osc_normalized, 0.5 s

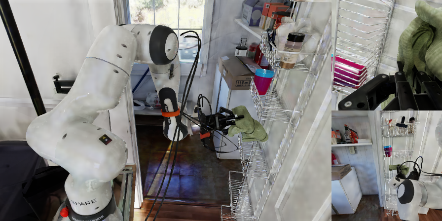R 561 350 158, 95 -19 26, 20 -30 -93, 13. Camera 179 -369 669, 6 84 -54, 100 -7 1

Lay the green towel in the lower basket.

[0.058, -0.014, -0.254, 0.007, 0.037, 0.007, 0.99]
